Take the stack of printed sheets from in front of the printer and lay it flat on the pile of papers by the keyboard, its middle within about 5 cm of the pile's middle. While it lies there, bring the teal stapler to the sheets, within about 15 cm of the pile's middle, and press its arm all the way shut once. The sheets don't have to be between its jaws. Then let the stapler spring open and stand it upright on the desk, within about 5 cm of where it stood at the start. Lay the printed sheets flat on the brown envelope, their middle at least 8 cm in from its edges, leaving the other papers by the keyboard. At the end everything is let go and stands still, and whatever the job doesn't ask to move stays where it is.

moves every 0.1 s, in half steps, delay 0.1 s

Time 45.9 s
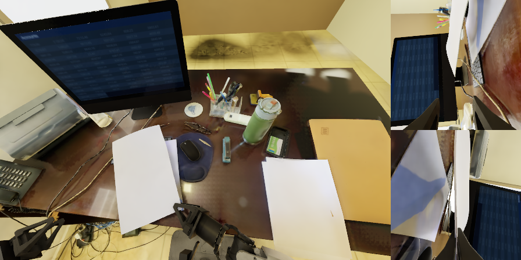C559 R471626254415517550479402498002e609604170 L381621246567510574493599493035e382573113

R493504489e450526427
R507498511e448524427
R507500509e444522425
R502504498e440522422
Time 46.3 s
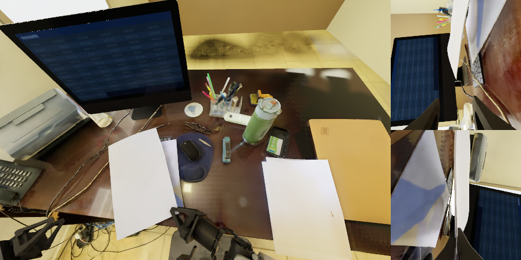C559 R469626253415517549480402498002e601608159 L381621246567510574493599493035e382573113

R501508492e435518418
R504506496e431516421
R508504503
R506504503
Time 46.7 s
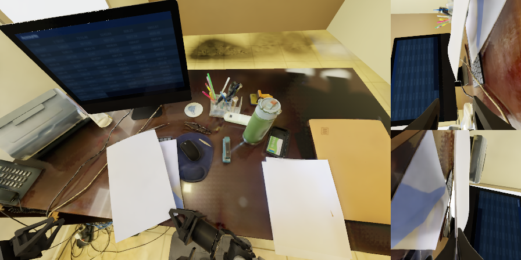C559 R468626252414517549480402499002e593611149 L381621246567510574493599493035e382573113

R508504503
R509502505
R504502502
hold
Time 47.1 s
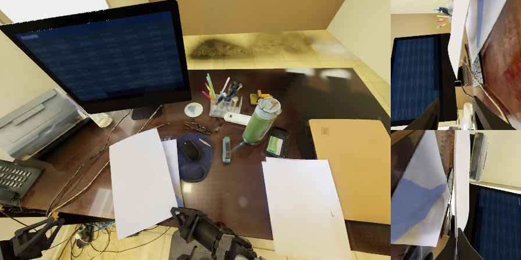C559 R469626252415517549479402499002e590611146 L381621246567510574493599493035e382573113

hold
R502500504
R502500504
hold
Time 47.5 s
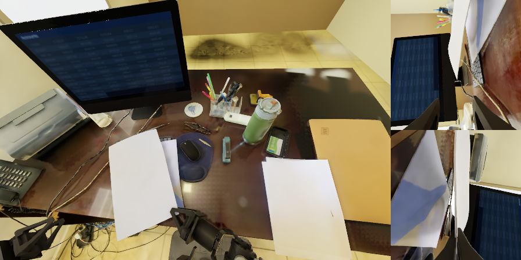C559 R469626252415517549480402499002e589612145 L381621246567510574493599493035e382573113

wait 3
R520488502
R539474506
R572450513
R594442514
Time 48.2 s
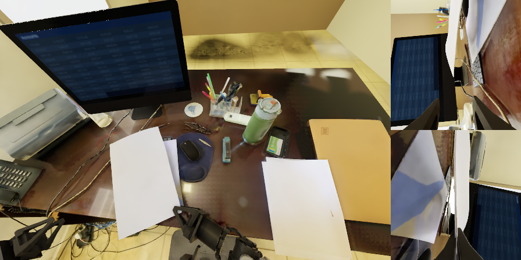C559 R473623253415517549480402499002e593610145 L381621246567510574493599493035e382573113

R604438513
R600440510
R597440506
R597438508500496500498
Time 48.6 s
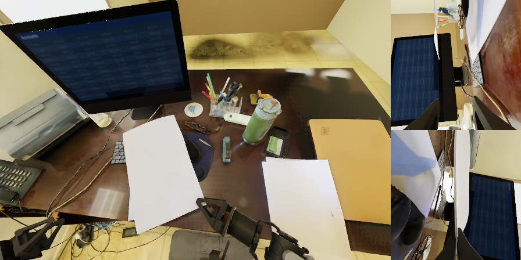C559 R493610258415517550480402499002e607602145 L381621246567510574493599493035e382573113

R597438508
R597440508
R597438508
R595440508
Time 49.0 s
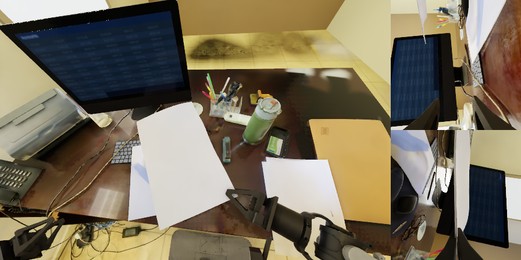C559 R513597261414516549481402498002e623589146 L381621246567510574493599493035e382573113

R595442508
R593442506
R591448505
R556472498
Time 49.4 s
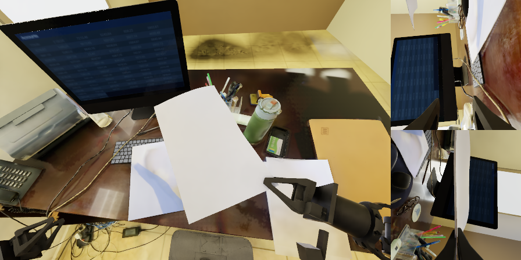C559 R533584265415515550481402497002e637572146 L381621246567510574493599493035e382573113

R546482497
R536486496494498503498
R549478503
R532492501498502500498
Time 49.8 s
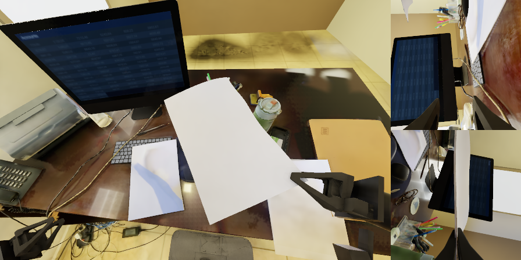C559 R543578266414516548481402498002e644560145 L381621246567510574493599493035e382573113

R542492500
R554488498498504502498
R547484503
R546498499498508504498
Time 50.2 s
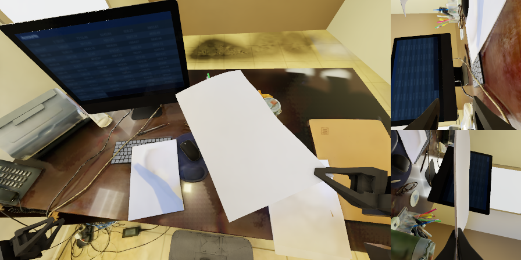C559 R552573267415516550480402497002e644557141 L381621246567510574493599493035e382573113

R558500494498508504498
R576488500503512506498e460538442
R552498501501510506498e468536459
R550506497503512506498
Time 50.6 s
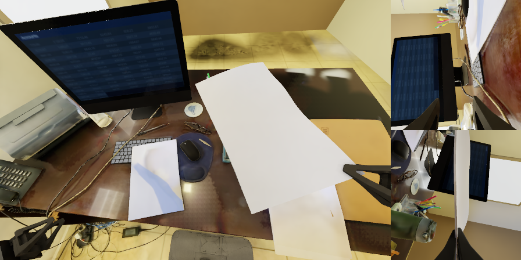C559 R564572267418514555481402497002e639560132 L381621246567510574493599493035e382573113

R560506494504514504498
R576506494507518505498
R554512494503514506498e462532464
R549518491502514504498e456536462
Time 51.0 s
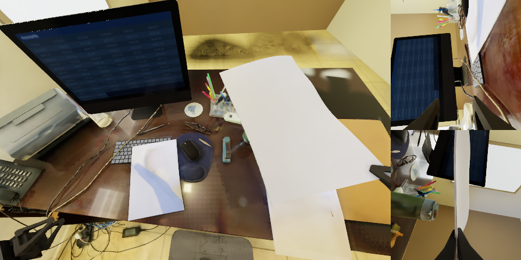C559 R575573266423510563483401495002e632566124 L381621246567510574493599493035e382573113

R557520490506518503498
R573520490509522507498
R552520493503516506498
R547524489505516506498
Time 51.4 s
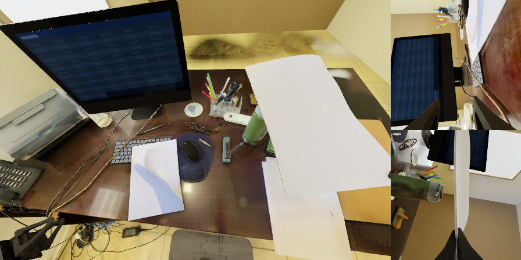C559 R586577264430506571485401494002e623573117 L381621246567510574493599493035e382573113

R553524486509518505498
R569532485509524505498
R551530491502518504498
R545524489505518506498
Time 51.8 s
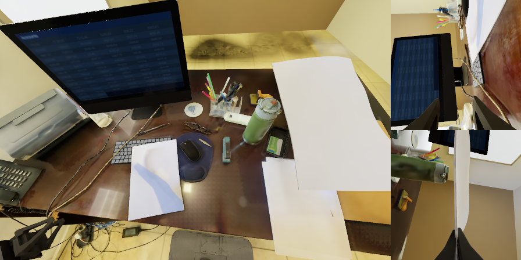C559 R597582262439501579486401491002e615577111 L381621246567510574493599493035e382573113

R553524488509520505498e454528483
R567534485509524505498
R549530489505518506498
R545522489505514506498
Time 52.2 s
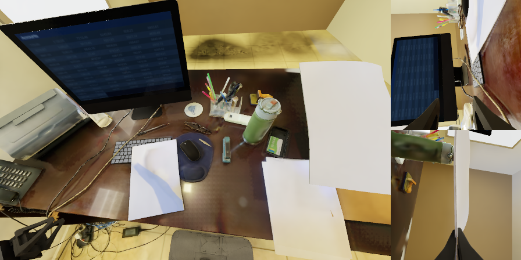C559 R607589259450497587488401490002e607581107 L381621246567510574493599493035e382573113

R551522489504514504498
R567532485502518504498
R547528489500514504498
R543528488500510502498e480514500
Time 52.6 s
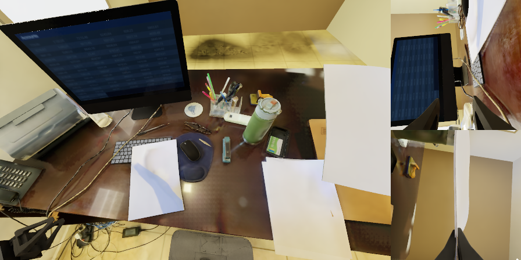C559 R617594256459495591489401489002e602583106 L381621246567510574493599493035e382573113

R549530485498510502498e484512500
R562536481498512504498
R543528488498508502498
R541526486496504502498
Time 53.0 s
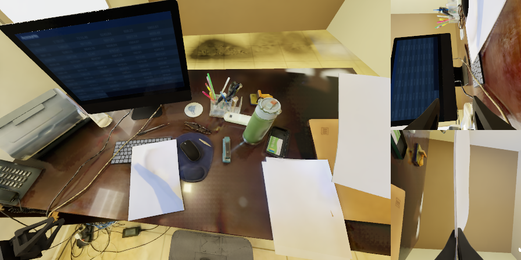C559 R626601253465496594489401492002e600585105 L381621246567510574493599493035e382573113

R547530483492504503498
R560542478490506503498
R543528486492504501498
R539526486490500503498
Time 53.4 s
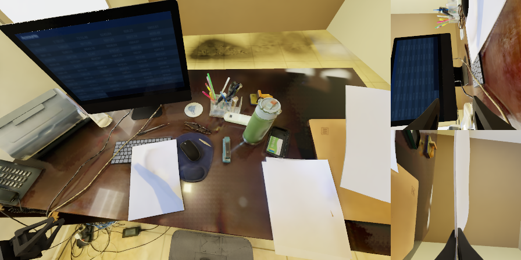C559 R635608249469501595491400497002e601584105 L381621246567510574493599493035e382573113

R542530482488498503498
R558544478484498502498
R541532484490500501498
R539528486490498501498
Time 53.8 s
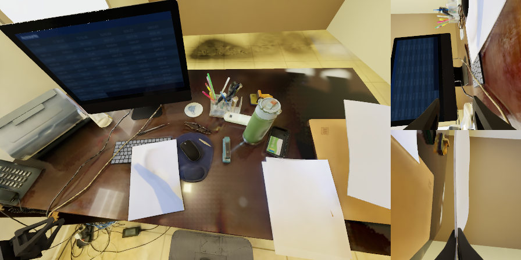C559 R644616245468508594492400506002e605581106 L381621246567510574493599493035e382573113

R543532484486498501498e543468506
R558544478482498502498e553460511
R539530484488498501498
R531532489492498503498
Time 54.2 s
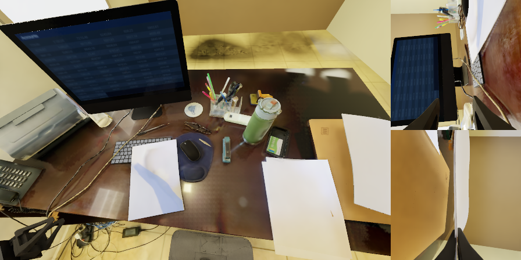C559 R653623241467517593492402516002e611577107 L381621246567510574493599493035e382573113

R529544489492498503498
R535552488490498501498e534482521
R528548497e537484526
R519546506
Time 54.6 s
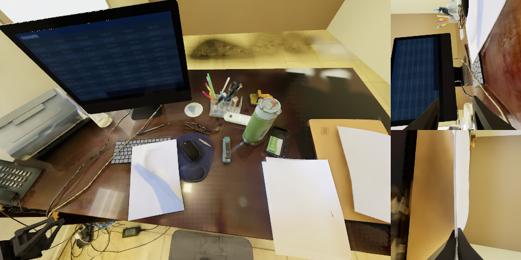C559 R658632237466522591495402521002e615575109 L381621246567510574493599493035e382573113

R513532507500500500522
R509510507500502500522
R503494508502500500517
R501496506
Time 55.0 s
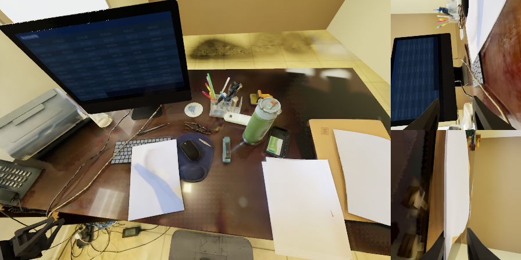C559 R659638237465522591494403522022e618575113 L381621246567510574493599493035e382573113

R500498504
R500498504
R500498504
R503498492
R508496479
R516496460498500500510e512466481
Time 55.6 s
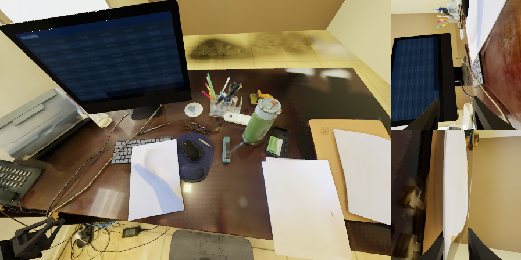C559 R660637237465521591494402520022e618575113 L381621246567510574493599493035e382573113

R519498450498500500510e512462477
R516504456496500498506
R511470471498500498510
R506438479498500500510
